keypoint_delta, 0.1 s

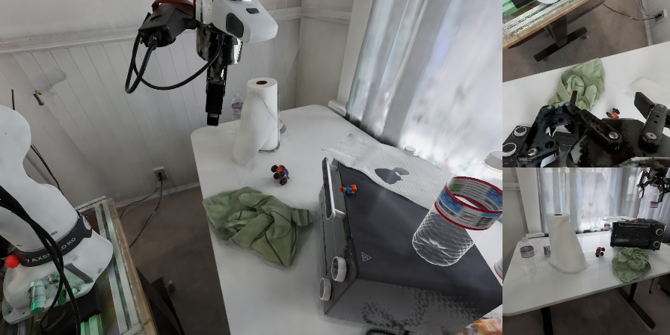R -93 194 444, -27 95 17, -3 -19 98, 87. Camera 566, -4 62 78, 100 7 0

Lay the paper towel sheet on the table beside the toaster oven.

R542501496496498494517509495
